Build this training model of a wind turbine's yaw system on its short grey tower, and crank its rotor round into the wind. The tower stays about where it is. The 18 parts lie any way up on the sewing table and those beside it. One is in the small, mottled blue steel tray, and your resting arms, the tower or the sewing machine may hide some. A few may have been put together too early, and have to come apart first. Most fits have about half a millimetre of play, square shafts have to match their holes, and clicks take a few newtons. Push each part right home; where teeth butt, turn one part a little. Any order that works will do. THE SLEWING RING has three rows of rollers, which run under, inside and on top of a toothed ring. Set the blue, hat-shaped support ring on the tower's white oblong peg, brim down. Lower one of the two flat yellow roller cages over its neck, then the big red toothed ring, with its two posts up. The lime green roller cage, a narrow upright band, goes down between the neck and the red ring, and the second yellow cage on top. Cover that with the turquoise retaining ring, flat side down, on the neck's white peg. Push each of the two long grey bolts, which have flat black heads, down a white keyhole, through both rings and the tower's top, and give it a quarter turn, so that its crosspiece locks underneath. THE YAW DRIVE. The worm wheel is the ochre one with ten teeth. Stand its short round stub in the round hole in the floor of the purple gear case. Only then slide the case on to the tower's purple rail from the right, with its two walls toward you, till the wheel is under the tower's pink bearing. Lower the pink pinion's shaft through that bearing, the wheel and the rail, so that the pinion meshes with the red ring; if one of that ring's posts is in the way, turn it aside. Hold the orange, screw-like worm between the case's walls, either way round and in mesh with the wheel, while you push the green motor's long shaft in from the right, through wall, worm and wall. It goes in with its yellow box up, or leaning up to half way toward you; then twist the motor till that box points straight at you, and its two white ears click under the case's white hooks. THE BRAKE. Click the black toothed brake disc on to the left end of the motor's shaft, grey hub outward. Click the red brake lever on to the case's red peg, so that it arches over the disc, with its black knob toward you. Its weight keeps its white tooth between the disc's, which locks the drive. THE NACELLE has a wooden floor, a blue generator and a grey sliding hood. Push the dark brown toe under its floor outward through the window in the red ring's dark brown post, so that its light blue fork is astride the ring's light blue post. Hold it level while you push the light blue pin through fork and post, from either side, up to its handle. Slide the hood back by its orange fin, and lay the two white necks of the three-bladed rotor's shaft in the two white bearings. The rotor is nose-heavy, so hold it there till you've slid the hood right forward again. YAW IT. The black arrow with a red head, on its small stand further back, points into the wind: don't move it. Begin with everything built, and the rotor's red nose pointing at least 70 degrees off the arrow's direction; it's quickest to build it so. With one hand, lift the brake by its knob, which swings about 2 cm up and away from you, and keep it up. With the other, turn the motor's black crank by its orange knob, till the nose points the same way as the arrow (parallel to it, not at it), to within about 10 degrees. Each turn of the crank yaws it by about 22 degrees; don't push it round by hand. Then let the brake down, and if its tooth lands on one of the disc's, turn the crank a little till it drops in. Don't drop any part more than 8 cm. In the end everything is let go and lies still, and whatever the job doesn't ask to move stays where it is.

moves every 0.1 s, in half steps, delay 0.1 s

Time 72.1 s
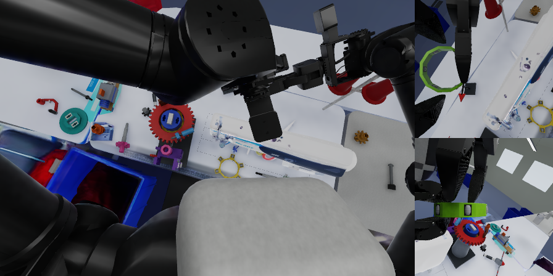C578 R524622309408534480517580557019e609594252 L528618317526590535408534482092e434523277

L501506502500500500479
L501502502500500500479
L501502502500500500483
L500502500500500500487
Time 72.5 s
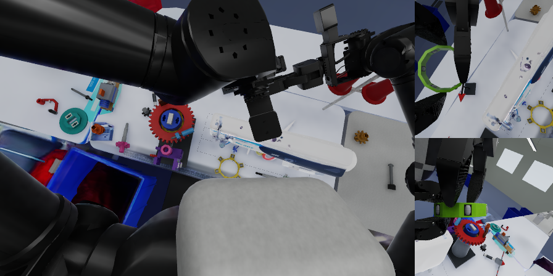C578 R524623309408534480517580557019e609594252 L528619317526590535408534482085e435524278

L500502500498500501487
L500502500498500501487
hold
hold
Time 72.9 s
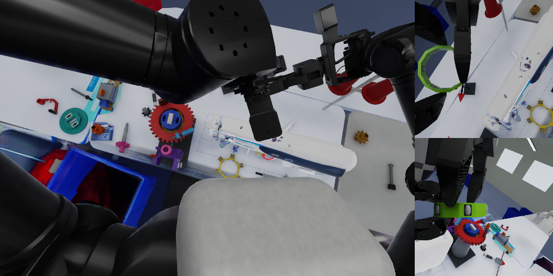C578 R524623309408534480517580557019e609594252 L528619317526590535408534482085e435524278

hold
hold
R500500500500500500514
R500500500500500500514
R500500500500500500512
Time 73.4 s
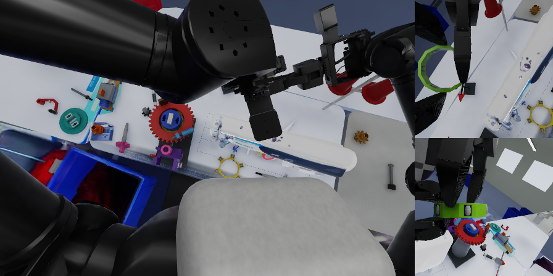C578 R524623309408534480517580557023e609594252 L528619317526590534408534482085e435524278

R500500500500500500505
hold
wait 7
R521498503503502497500e510492491
R577492509513506488500e535476470
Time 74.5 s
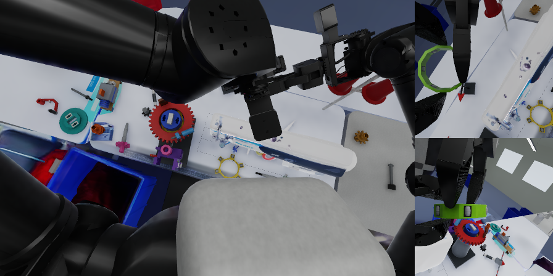C578 R524622309408534480517580558031e610593251 L528619317526590534408534482085e435524278

R640482512522514475500e561458440
R671468506525518471500e570448421
R659462497524516473500e560452422
R606472493516510481500e537468445
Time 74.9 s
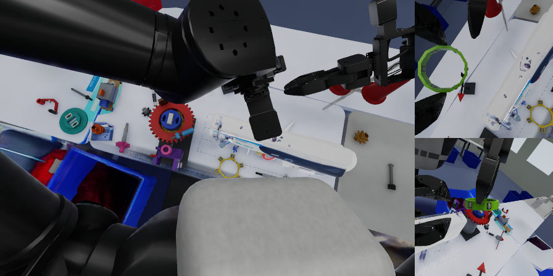C578 R551618310414550494534567566031e619586241 L528619317526590534408534482085e435524278

R544488494506504492500e514486476
R508498498
hold
hold
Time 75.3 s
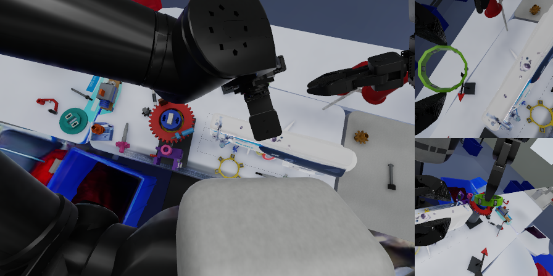C578 R560616309416555499540562568032e624583235 L528619317526590534408534482085e434524278

hold
L482506509498494501490e488504501
L433522528490482501490e459514503
L369552543478468504490e420530503
L318582538464456505490e390548500
L295608509453452504490e374564494
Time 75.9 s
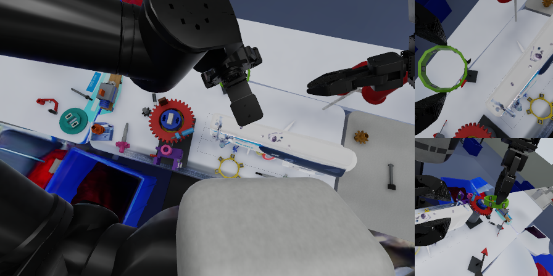C578 R560616309417555499540562568032e624583235 L511625323520594528411529465085e424528278

L301624468446452500490e369580483
L328628428443456496490e380588476
L369616404447464494490e399586471
L415590405457474493490e424572473
